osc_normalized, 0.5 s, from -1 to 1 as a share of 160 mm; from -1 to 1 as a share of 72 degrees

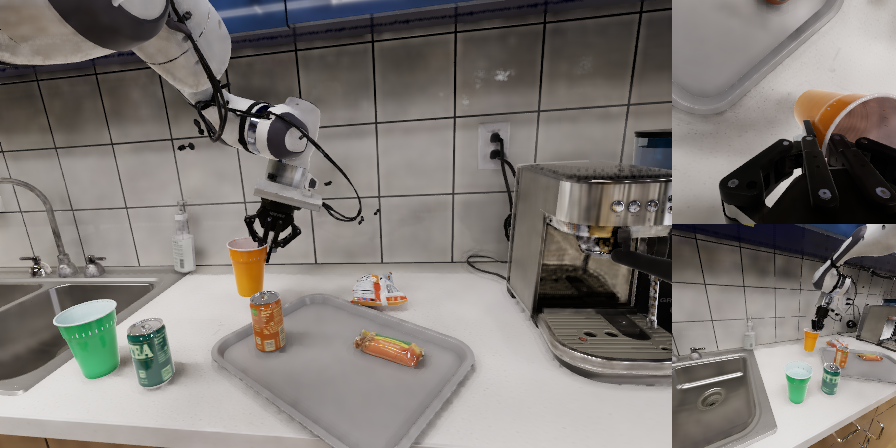R 704 -5 130, -13 32 -94, -38 85 35, 9. Camera 0 -347 395, 94 23 -26, 22 -97 -7

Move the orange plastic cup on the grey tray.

[0.000, 0.001, 0.000, -0.001, -0.003, -0.001, 0.80]
